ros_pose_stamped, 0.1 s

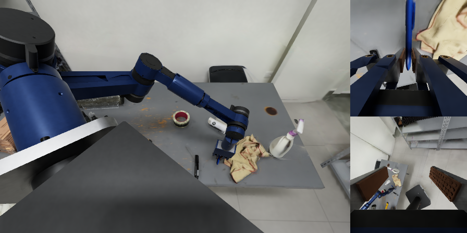R 254 -503 769, 59 2 -81, -51 -76 -39, 75. L 427 112 68, 17 7 -98, 36 -93 -1, 12. Base. Head 40 51. Camera 6 39 871, 47 41 -78, 65 -76 -1
right_pose: {position: {x: 0.2538, y: -0.5027, z: 0.7687}, orientation: {x: -0.894, y: 0.324, z: -0.288, w: 0.114}}
right_gripper: {position: 0.0754}
left_pose: {position: {x: 0.4266, y: 0.1115, z: 0.0678}, orientation: {x: -0.978, y: -0.183, z: -0.093, w: 0.021}}
left_gripper: {position: 0.0119}
base: {forward: 0.0000, left: 0.0000, turn_left: 0.000}
head: {pan: 0.699, tilt: 0.899}

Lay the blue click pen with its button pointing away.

right_pose: {position: {x: 0.2538, y: -0.5029, z: 0.7688}, orientation: {x: -0.894, y: 0.324, z: -0.287, w: 0.114}}
left_pose: {position: {x: 0.4265, y: 0.1120, z: 0.0802}, orientation: {x: -0.978, y: -0.183, z: -0.093, w: 0.021}}
left_gripper: {position: 0.0009}
head: {pan: 0.697, tilt: 0.900}
